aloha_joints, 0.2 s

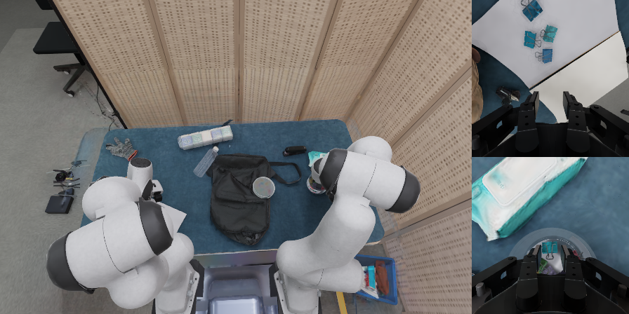R joints -15 17 -13 -142 -101 176 82, 432 -425 40, 26 -29 -92, -80 -60 -4, 28. L joints 36 -16 -12 -168 30 137 14, 225 426 109, -33 28 -90, -84 -53 14, 34. Camera -96 2 1160, 51 0 -86, 0 -100 0
[0.632, -0.272, -0.210, -2.929, 0.521, 2.394, 0.250, 0.40, -0.270, 0.299, -0.226, -2.483, -1.768, 3.072, 1.437, 0.33]

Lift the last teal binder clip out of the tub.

[0.632, -0.272, -0.210, -2.929, 0.521, 2.394, 0.250, 0.40, -0.269, 0.323, -0.223, -2.456, -1.844, 3.072, 1.490, 0.33]
